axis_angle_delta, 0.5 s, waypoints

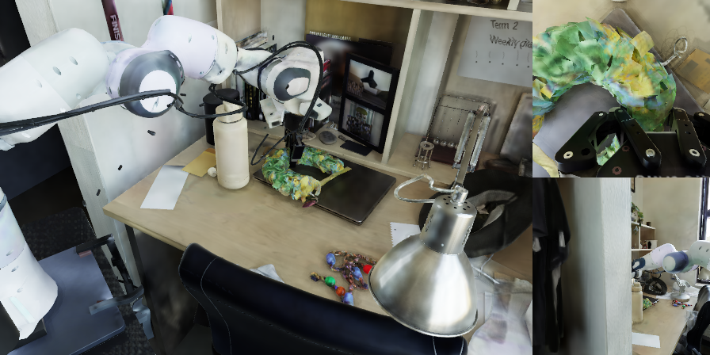R 757 100 35, -10 4 -99, 42 91 0, 48. Camera 124 -683 683, 46 67 -58, 82 -57 0

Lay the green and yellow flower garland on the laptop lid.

position: 0.0 0.0 0.0; rotation: 0.20 0.70 0.69 0.1; gripper: 8.0
